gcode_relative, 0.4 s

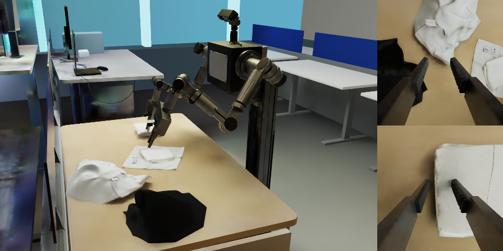R 484 -371 60, 26 -8 -96, -6 -100 7, 33. L 652 299 249, 37 -25 -89, -25 -95 16, 33. Base. Head 0 50. Camera 1030 1715 862, -35 -87 -34, -93 37 0

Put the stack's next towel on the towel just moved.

T1 G91 G1 X-0.1 Y-0.1 Z-4.6 A0.0 B0.0 C0.0 S33.3
T2 G91 G1 X0.0 Y0.0 Z0.0 A0.0 B0.0 C0.0 S33.0
